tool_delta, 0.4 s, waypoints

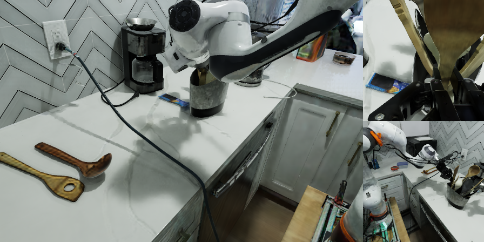R 95 284 796, 25 59 77, 94 4 -34, 20. Camera 471, 3 53 85, 100 -6 0

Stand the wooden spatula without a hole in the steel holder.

R499499493499500499526
